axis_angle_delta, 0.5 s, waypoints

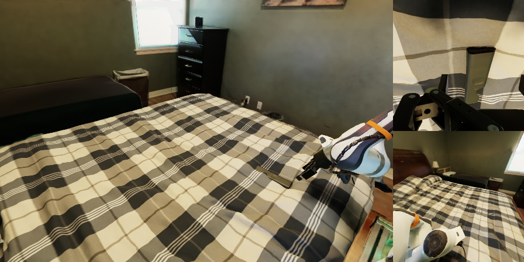R 372 -277 101, 42 7 -90, -15 99 0, 85. Camera 180 543 713, 65 -56 -52, -63 -78 5

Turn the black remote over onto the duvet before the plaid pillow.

position: 3.9 1.9 -7.8; rotation: -0.05 0.18 0.98 1.0
